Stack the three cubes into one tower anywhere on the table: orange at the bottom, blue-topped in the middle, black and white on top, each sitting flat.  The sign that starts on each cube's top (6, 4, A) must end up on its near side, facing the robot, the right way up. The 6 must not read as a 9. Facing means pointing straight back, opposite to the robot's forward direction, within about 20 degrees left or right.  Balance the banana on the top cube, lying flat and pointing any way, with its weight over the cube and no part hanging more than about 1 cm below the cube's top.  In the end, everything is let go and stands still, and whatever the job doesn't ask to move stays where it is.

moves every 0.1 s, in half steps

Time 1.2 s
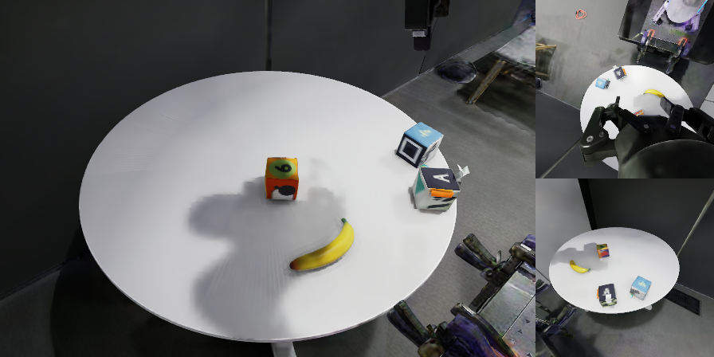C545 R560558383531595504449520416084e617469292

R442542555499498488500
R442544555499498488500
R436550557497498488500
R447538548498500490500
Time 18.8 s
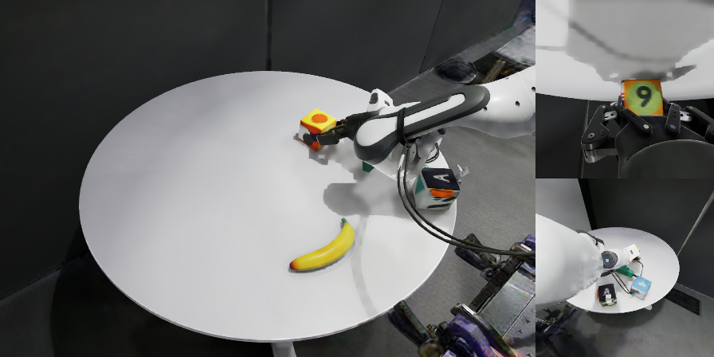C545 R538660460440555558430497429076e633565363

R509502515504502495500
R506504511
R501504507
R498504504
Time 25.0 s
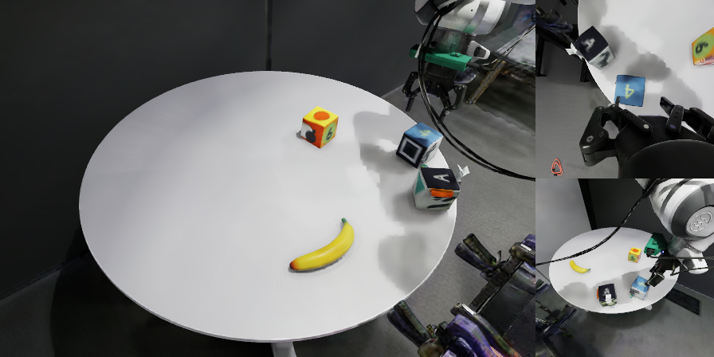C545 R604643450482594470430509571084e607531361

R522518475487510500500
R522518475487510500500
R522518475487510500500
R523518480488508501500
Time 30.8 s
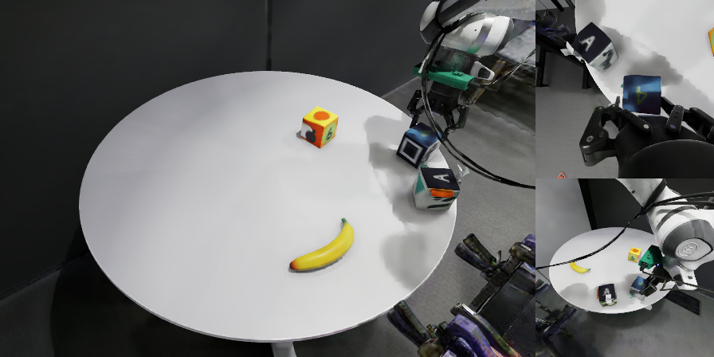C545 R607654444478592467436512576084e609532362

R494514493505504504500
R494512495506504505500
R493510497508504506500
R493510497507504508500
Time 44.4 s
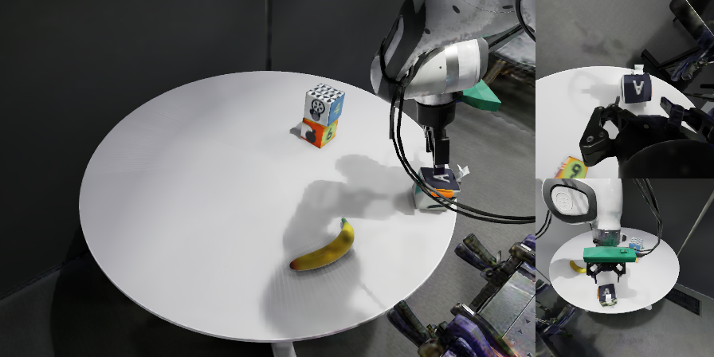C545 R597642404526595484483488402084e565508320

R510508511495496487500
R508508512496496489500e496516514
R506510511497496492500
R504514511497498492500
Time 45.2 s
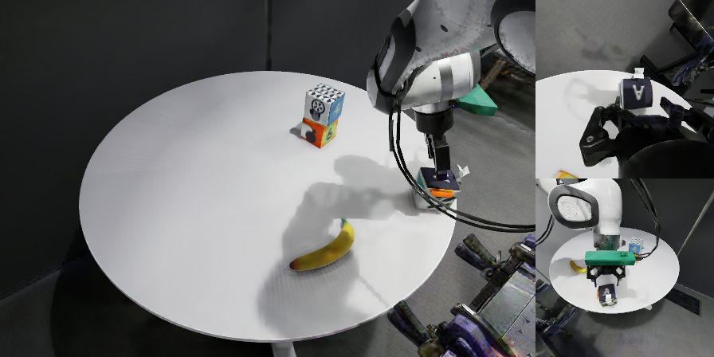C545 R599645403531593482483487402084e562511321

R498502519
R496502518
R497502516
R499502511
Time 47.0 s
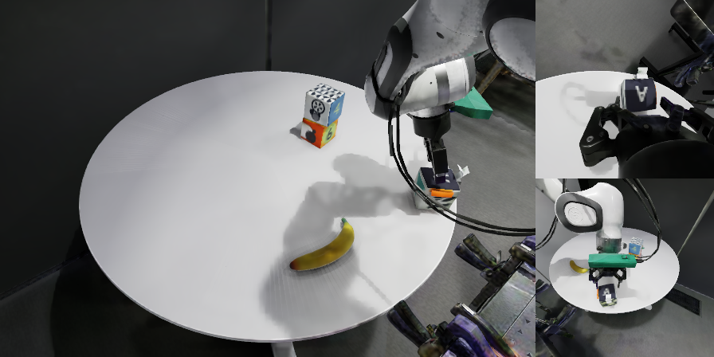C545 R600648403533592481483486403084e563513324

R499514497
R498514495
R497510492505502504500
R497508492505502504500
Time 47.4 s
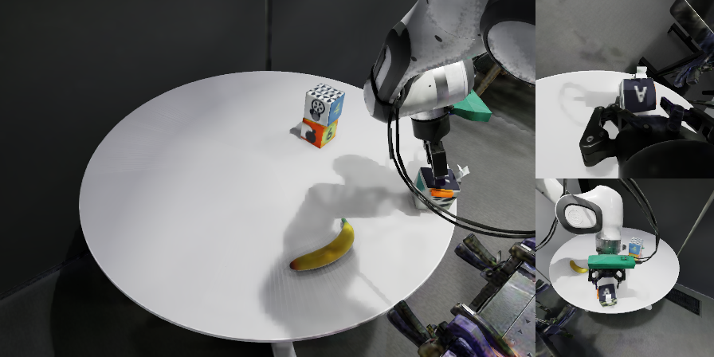C545 R600649402534592480483485403084e562514324

R499506493505502504500
R500506496505502504500
R500504496505502504500
R500504496505502504500
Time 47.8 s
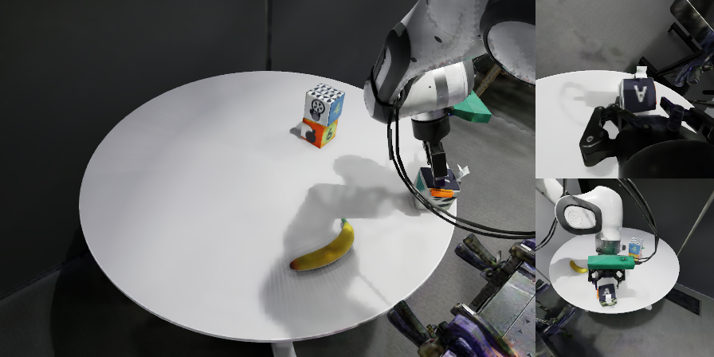C545 R600650402533592480482486403084e562514324

R500504496
R498502495
R497498497
R496496498
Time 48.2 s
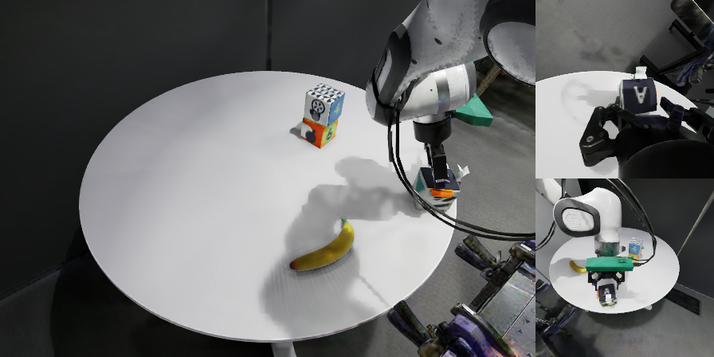C545 R600651402532593481481487403084e562514323

R496496498
R496496498
R498496499
R500496500
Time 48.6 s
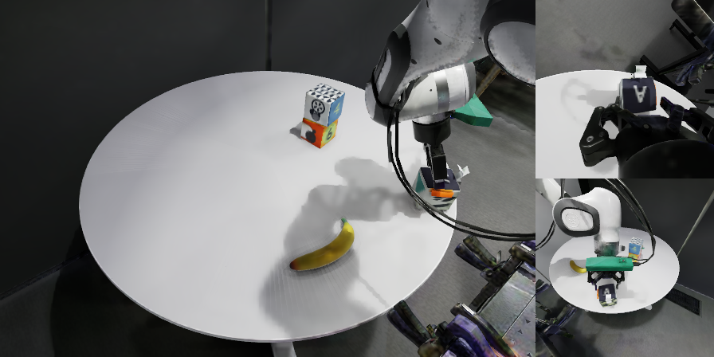C545 R600650402532593482482487402084e562514323

R500496500
hold
hold
hold
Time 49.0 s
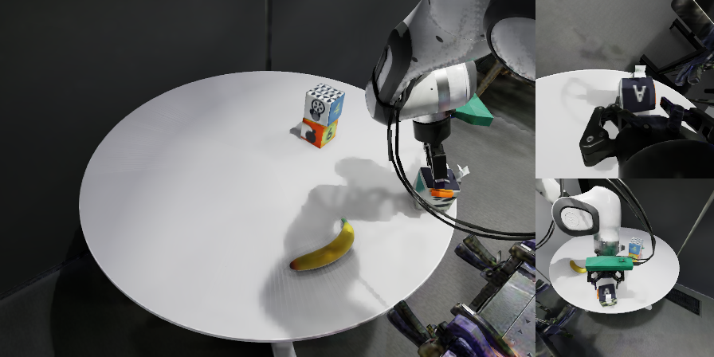C545 R600650401532593482482487402084e562513323

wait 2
R503504497
R504510495
R507516494501498498500
R506522496
R505530498507496499500
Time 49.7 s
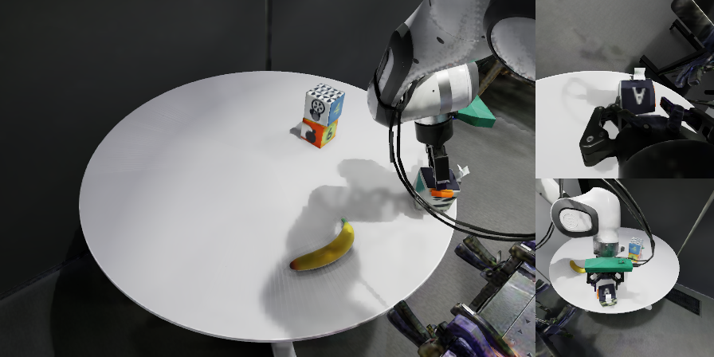C545 R601651401532593482483487402084e562513323

R506534501510496498500
R506530501508496497500
R508528502508496497500
R506528505511496496500
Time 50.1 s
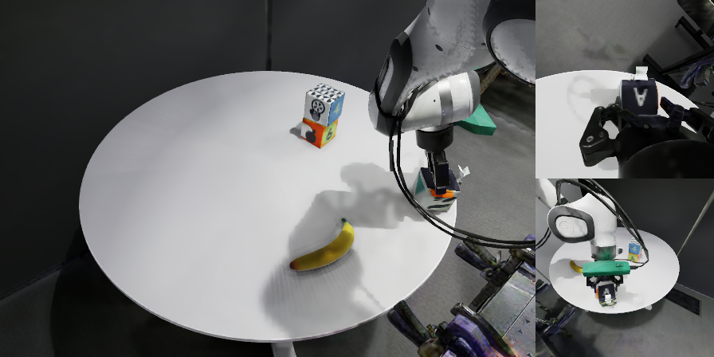C545 R601653400532594486484490402084e562514323

R508528506512496497500
R509530504513494495500
R510532502513494495500
R508526502511494494500
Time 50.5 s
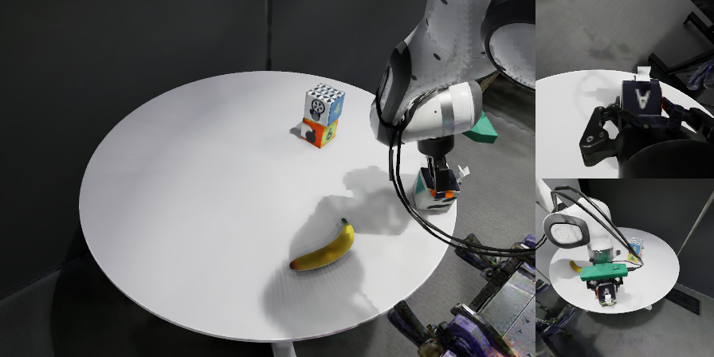C545 R602656401532594493486497401084e561514322

R505522503507496494500
R503516503504496495500
R502514505
R502512505
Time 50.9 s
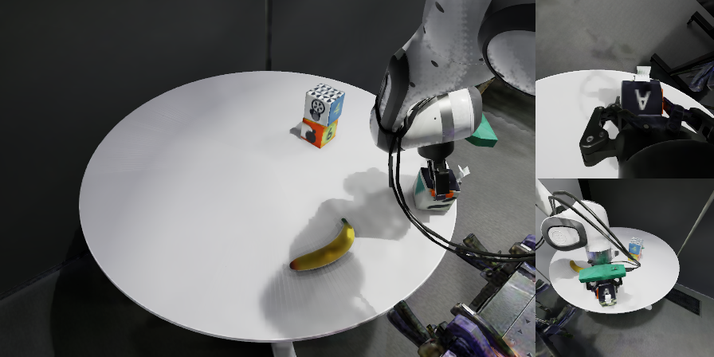C545 R602657401533594495487499401084e560515322

R503512503
R503512503
R501510503501500498460
R500506504501500498460
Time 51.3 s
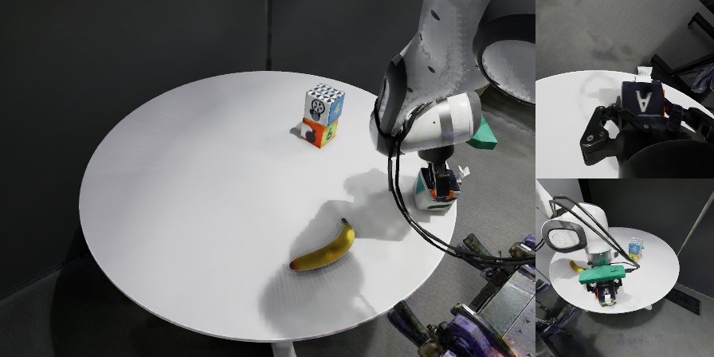C545 R603658401534594496487500401077e560516322

R497502505500500500460
R497500505500500500460
R497498505500500500460
R498498504500500500460
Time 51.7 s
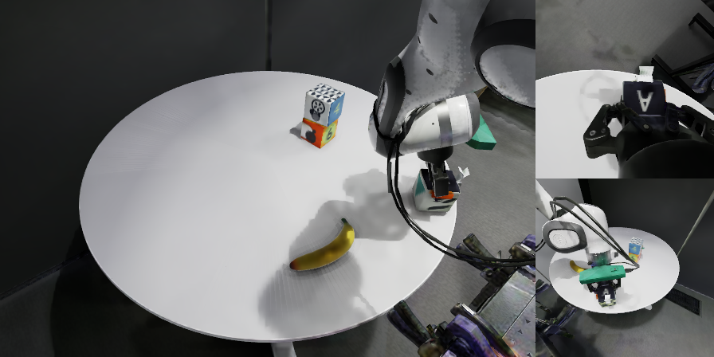C545 R603658401534594496488500401067e559517321

R498498504500502500460
hold
hold
hold
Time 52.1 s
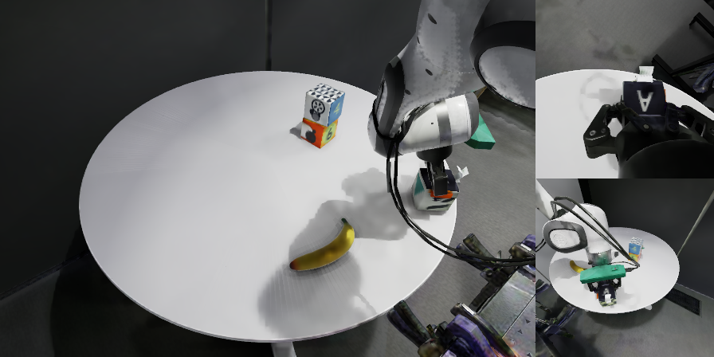C545 R602658402534594497488501401067e559517321

hold
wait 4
R499486497
R498470499
R491448509501502507490
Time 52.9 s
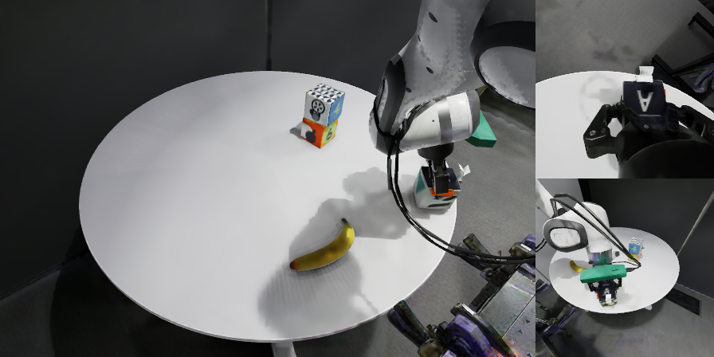C545 R603657402534594496487501401067e560516321

R480430515504504515490
R464414525506510529490
R451404530509516542490
R445402534511518552490
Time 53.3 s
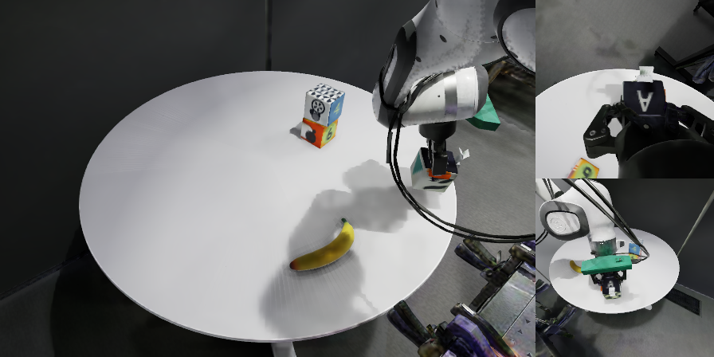C545 R599647409525597500480505402067e564509321

R441402537514518555490e611378512
R439408538513516557490
R436412539516516556490
R429416544519514555490
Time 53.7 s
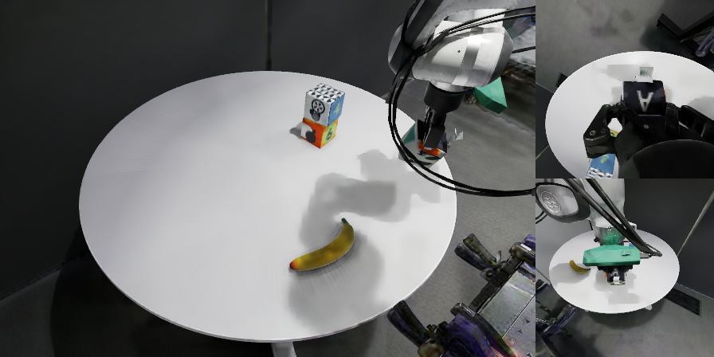C545 R592635417501600506467506406067e575498323

R426420550522514552490
R426426556526512549490
R428432560527512546490
R449448545521508532490
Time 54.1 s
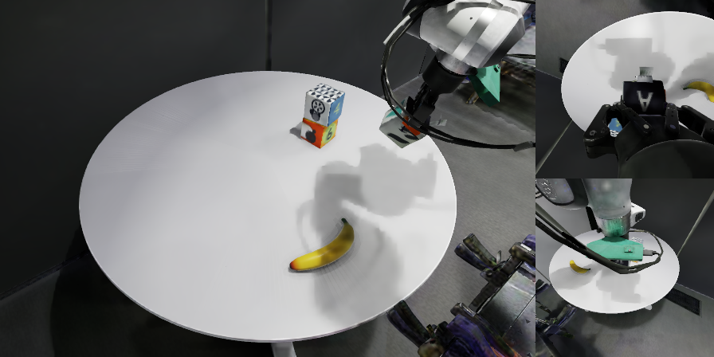C545 R581626426477596517456505410067e585491325

R450452545522508530490
R446452550523510531490
R457460542521506525490
R455460545523506526490
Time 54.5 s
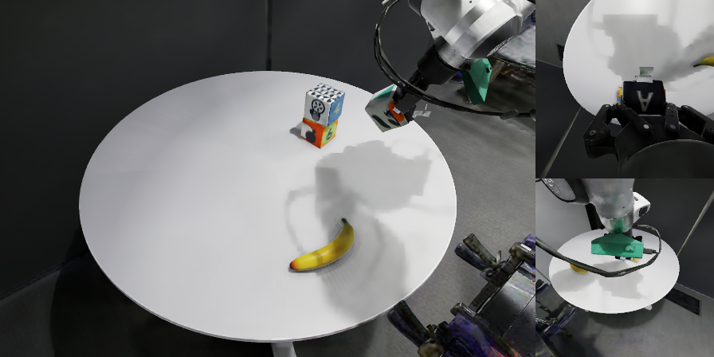C545 R573620433463589527450505414067e588490326

R452458553524508529490
R460466543520506523490
R457466546522508523490
R450468552524508529490e521504521
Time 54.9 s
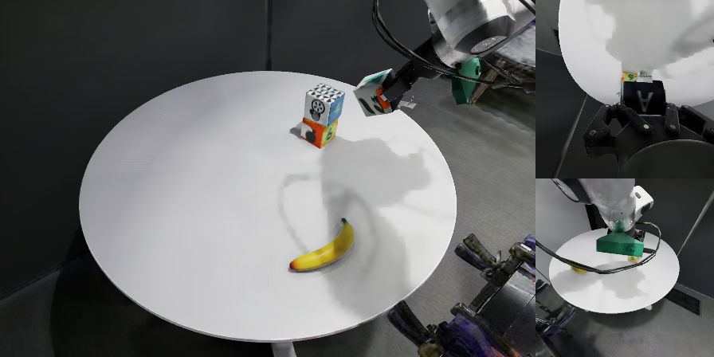C545 R566615440452579538444505418067e590490329

R457476542520506523490e518504519
R454482547521506525490
R449484554522506528490
R458492544519504520490
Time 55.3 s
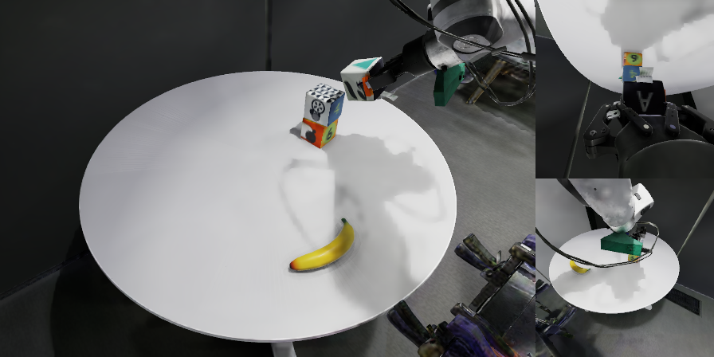C545 R558611447442566548438503421067e592492331

R453500549521504521490
R444504554523506526490
R456506543519504520490
R453516549521504521490
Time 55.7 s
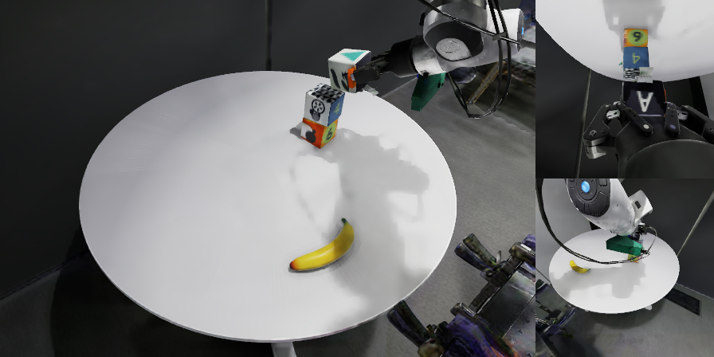C545 R550609455435551556435501424067e590496335

R451518550520506523490
R458518542518504517490
R462526535514504513490
R465528532511502509490
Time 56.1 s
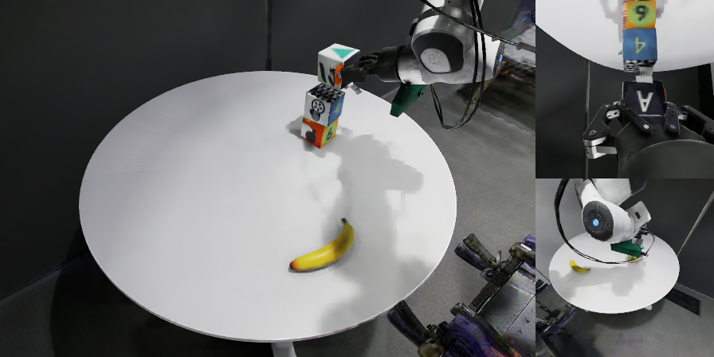C545 R544610461431538562433499426067e588502339

R470526526510502507490
R475530521508500502490
R482532516
R486532511503500497490
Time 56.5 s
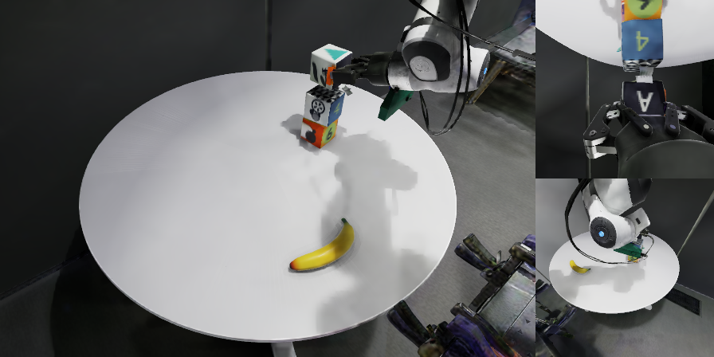C545 R540612464430533564432498427067e587506342

R490532507
R495532502
R497532501
R498530499503500495490
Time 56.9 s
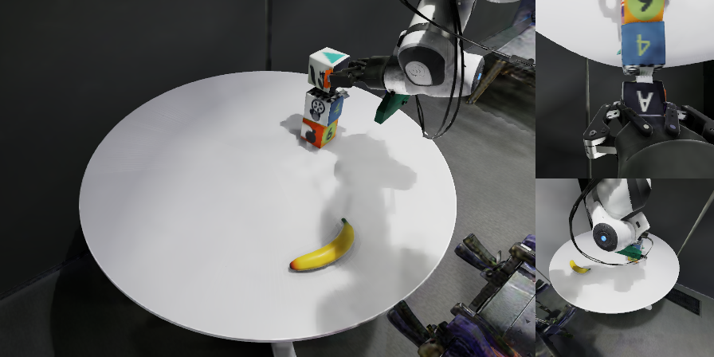C545 R539615465430533564432497427067e586509343

R499530497503500495490
R497524497503498495490
R498520495503498495490e493510501
R500516496503498495490e493508501
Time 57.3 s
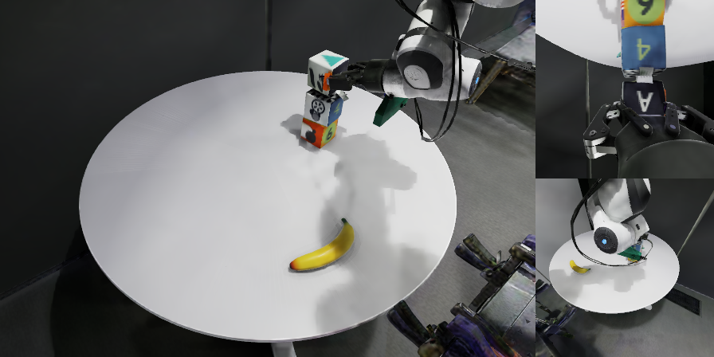C545 R539617465430532564432497427067e586510344

R500514496503500495490
R500514496501500494490
R498514495502498492490
R498512495501498494490
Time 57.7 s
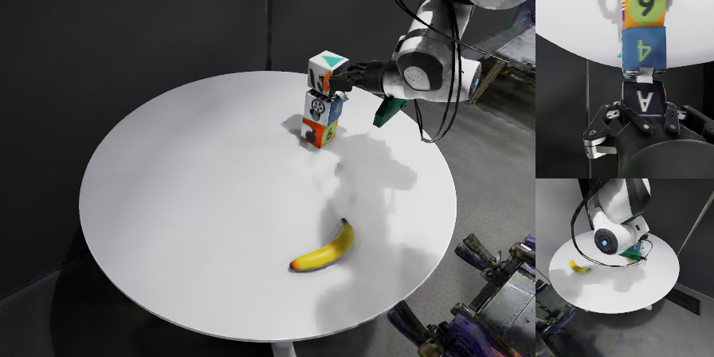C545 R539617465430532564432498427067e585511344

R500510496
R501506498
hold
hold
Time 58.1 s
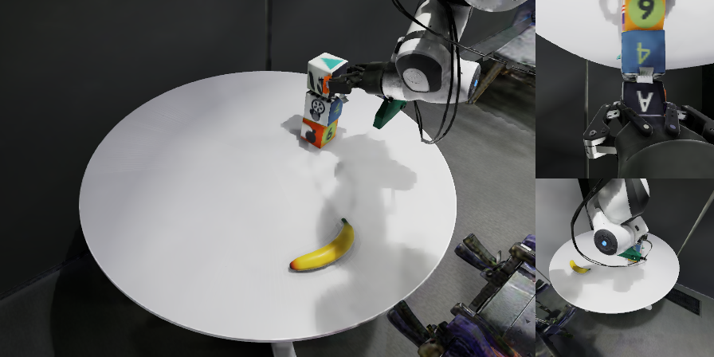C545 R539618465430533564432499426067e585511344

hold
hold
hold
hold
hold
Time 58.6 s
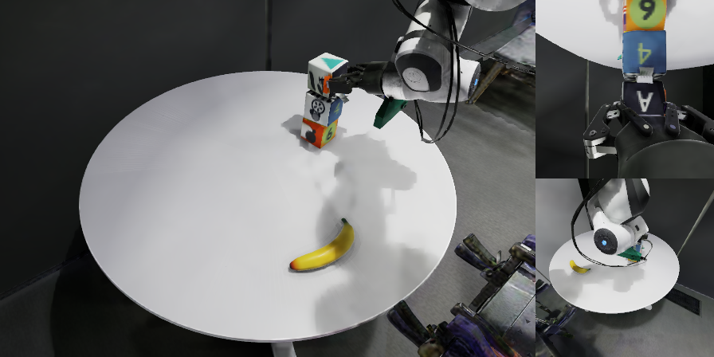C545 R539618465431534564432500427067e585511344

hold
R496504498
R493506497
R492508498
R494510499
R496510500
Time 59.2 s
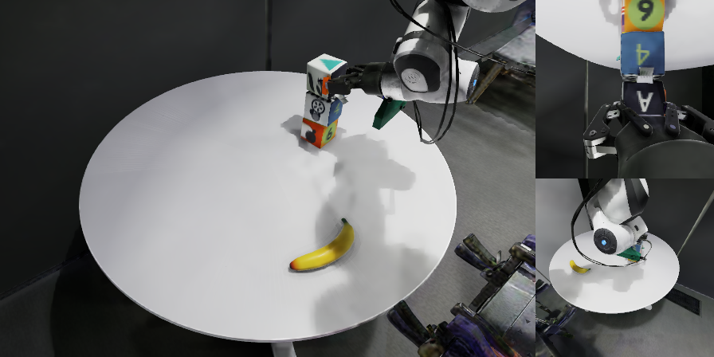C545 R538619465431534563432500426067e584512344

R497510501
R499508502500502500517
R499506502502502501517
R499504502502502501517
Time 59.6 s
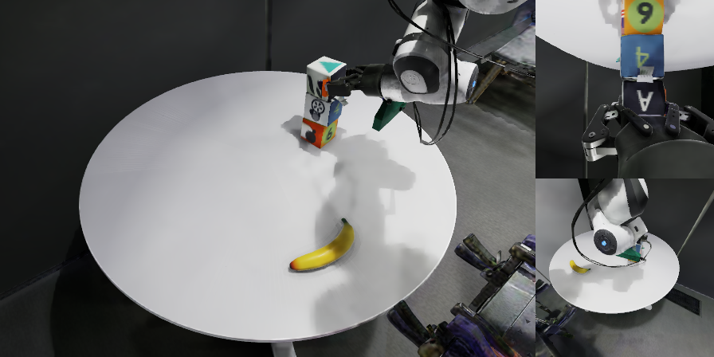C545 R538620464431534563433500426077e584512344

R498502504502502501511
R503490499
R506480496
R513462491
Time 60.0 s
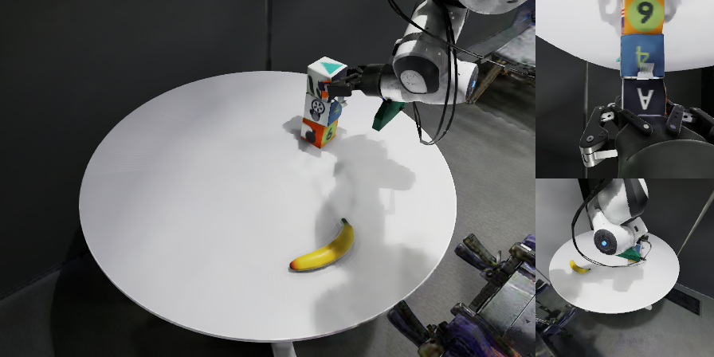C545 R538620465431534563433500426084e584511344

R518444484
R529418471
R536398455500498500500
R540388428499486488500
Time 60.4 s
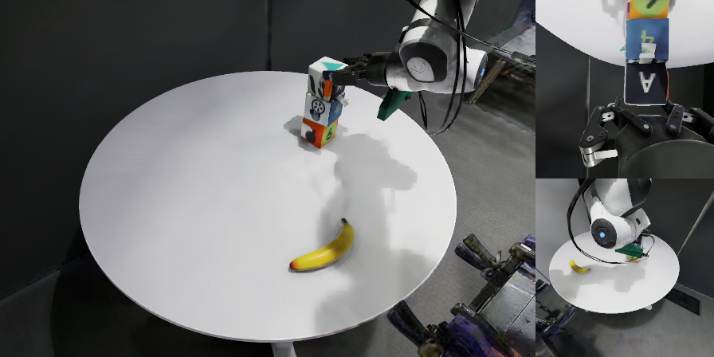C545 R541611465431534564432502426084e586506341

R539382406500474480500
R531396389497468477500
R524412377497466477500
R514442388495472482500
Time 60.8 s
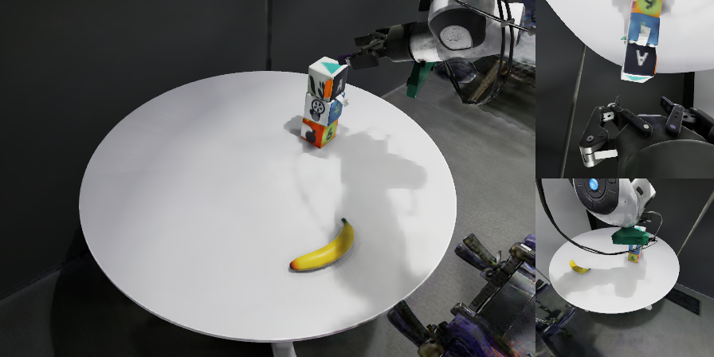C545 R545596455428542555445513417084e592493333

R509462381496472480500
R505476375495470478500
R502484386495474482500
R500488381496474480500
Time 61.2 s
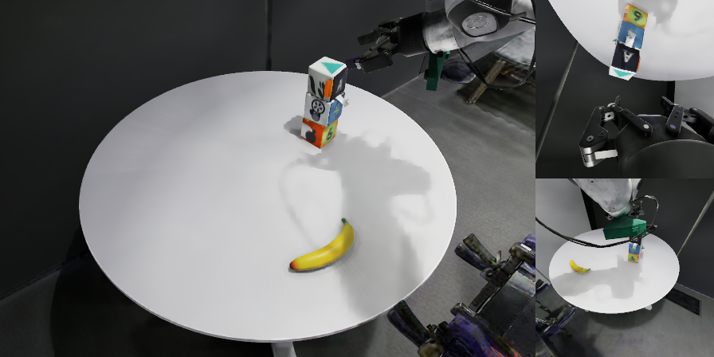C545 R545593443426551545459520411084e596485325

R500494377497472479500
R501496384496474480500
R500502381497472479500
R501506375497470479500
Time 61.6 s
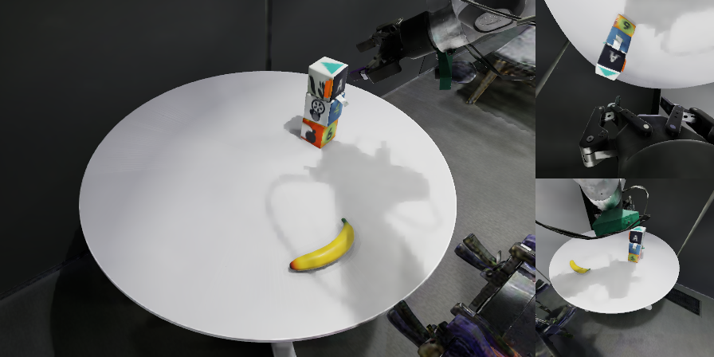C545 R544593431428560536473524407084e599481319

R501510384496472480500
R501516379496472480488
R501522377497472479488
R501522384496474480490
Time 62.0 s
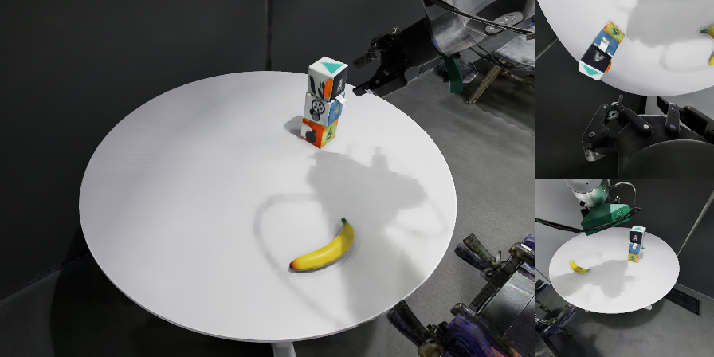C545 R544596419432568527489527404072e601478314

R498528380495472478500
R497532377493470477500
R499532383492472479500
R497538382490474478500
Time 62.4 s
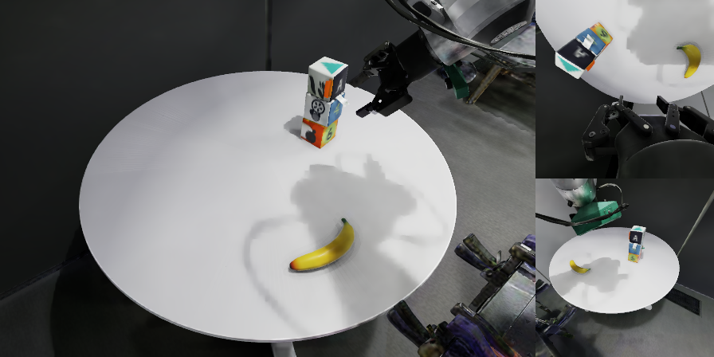C545 R543601408438576519505528404072e601476311

R500542381490474478500
R501544384490476478500
R501550384490476478500
R502554386489476475500
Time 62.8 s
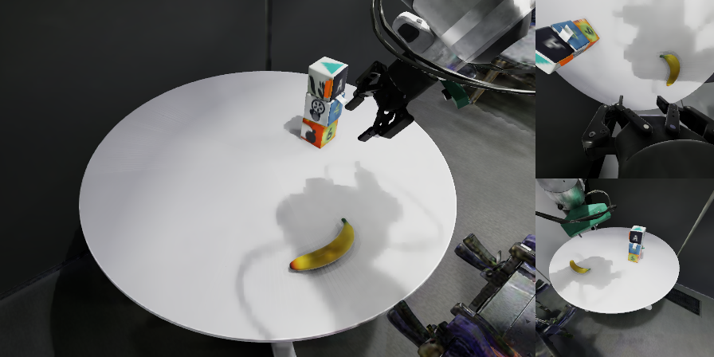C545 R541609395447584510523525406072e600476309

R503556389489476475500
R504562392488478474500
R506570397488478474500
R508578400488478474500
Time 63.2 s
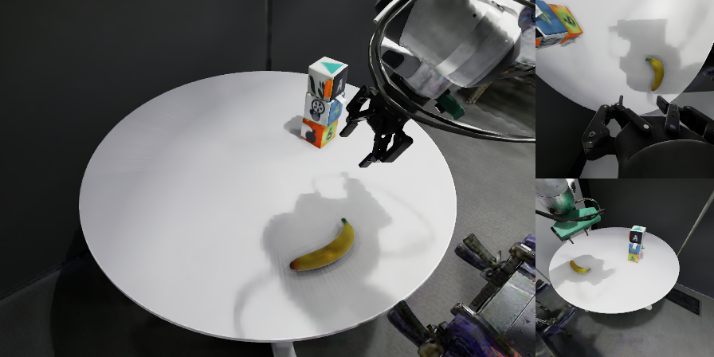C545 R540616383457590502537520409072e597476307

R510588408487478472500
R510594412487476472500
R511592419487478472500
R510590430488480474500
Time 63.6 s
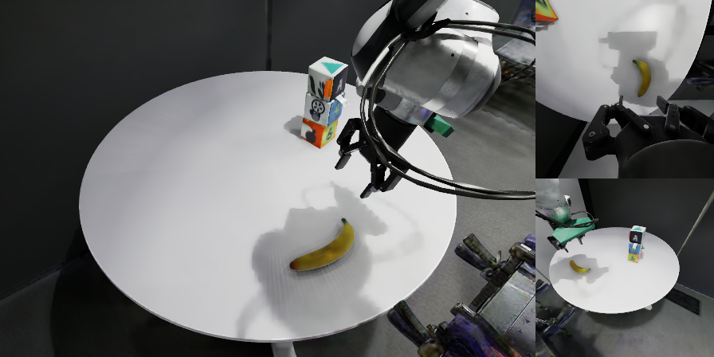C545 R540628373468595494551511414072e590479308

R508582444489484477500
R507572457490488480500
R506552468491492487500
R506544472492496490500
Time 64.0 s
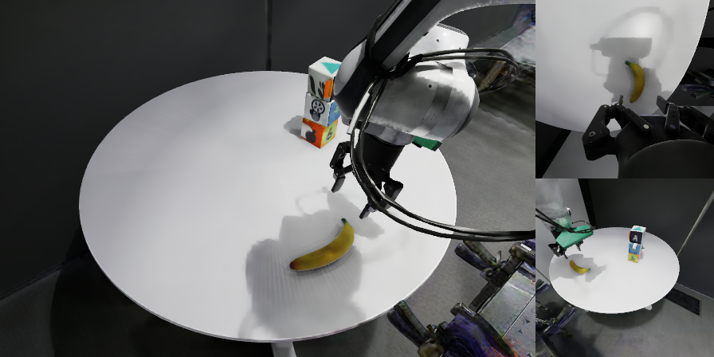C545 R539636369477597490557505418072e583484309

R505538474491498491500
R507536475493498492500
R505534474492498494500
R507528475492498494500
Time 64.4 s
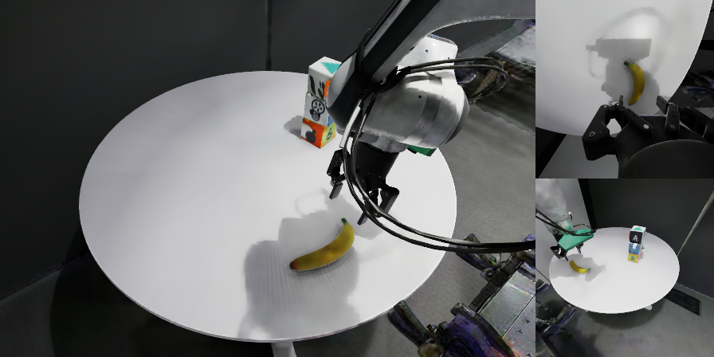C545 R539640368479597489559503419072e580486310

R506526477493500497500
R506526477493500497500
R506528477493500497500
R506528477493500497500
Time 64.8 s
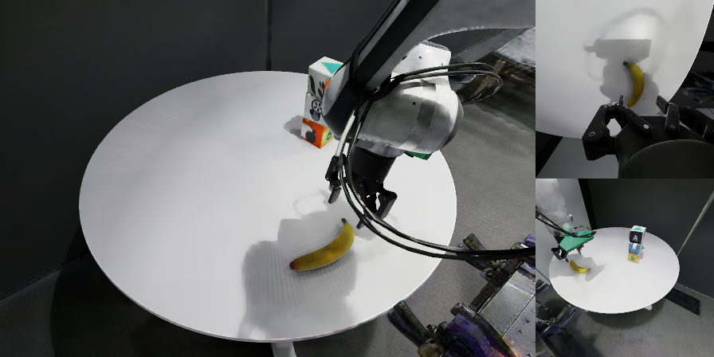C545 R539643367481597488560502420072e578488311

R507522479494502499500
R507518481494502499500
R507512481494502499500
R507510481493502501500
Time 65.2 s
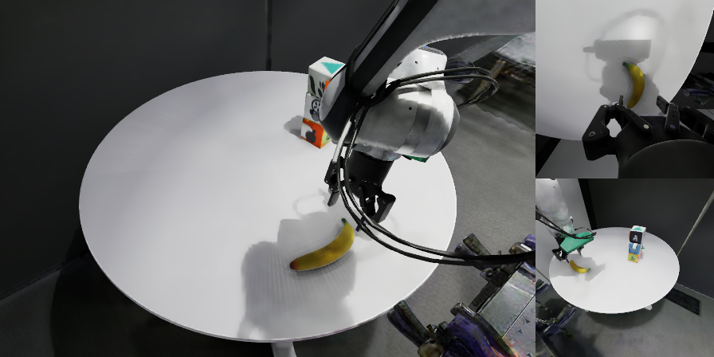C545 R539644367482598488560502420072e577489311

R507508481493502501500
R507508479493502501500
R508508482493502501500
R508506484493502501500
R507502485
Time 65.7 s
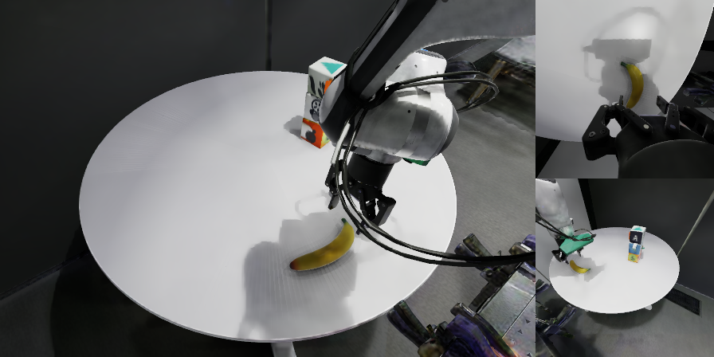C545 R539645366482597487559501419072e577489312

R505498489
R502496492
R501494494
R500494496
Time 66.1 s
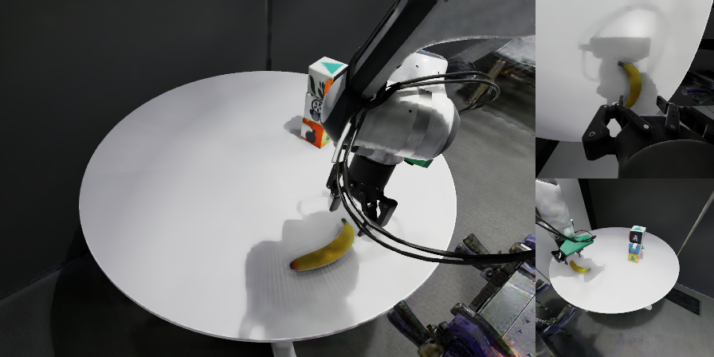C545 R540646365481597485559499419072e577489312

R499494497
R499494497
R501494498
R501494498
R501494498
hold
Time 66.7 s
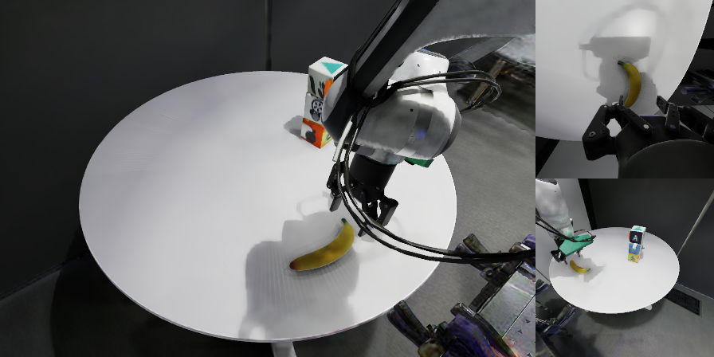C545 R540645364481597485559499419072e577489312

hold
hold
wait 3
R498514499
R495528496
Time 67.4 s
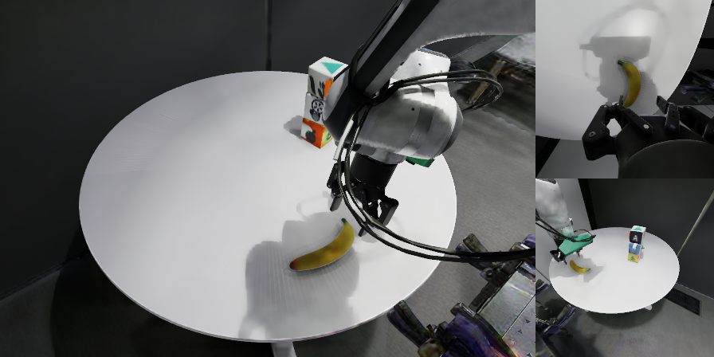C545 R540645364480597485559500419072e577489312

R492548494
R490566493
R490582498
R488586508504500495500
